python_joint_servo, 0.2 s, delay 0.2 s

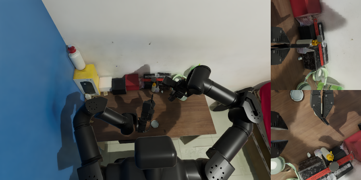R joints -101 -54 79 -111 -93 89 4, 452 -202 204, 20 14 -97, 86 -51 10, 25. L joints -104 19 -135 -127 107 -32 69, 455 -71 133, 79 -30 -53, -35 -94 -1, 10. Camera 8 60 1146, 48 -2 -88, -7 -100 -1
right.servo_j([-1.771, -0.949, 1.385, -1.934, -1.620, 1.558, 0.072])
right.gripper.move(0.025)
left.servo_j([-1.818, 0.339, -2.356, -2.210, 1.876, -0.554, 1.196])
left.gripper.move(0.010)

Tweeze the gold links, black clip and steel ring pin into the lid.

right.servo_j([-1.885, -0.696, 1.597, -1.817, -1.495, 1.560, 0.303])
right.gripper.move(0.024)
left.servo_j([-1.594, 0.290, -2.459, -2.034, 1.334, -0.719, 1.416])
left.gripper.move(0.005)
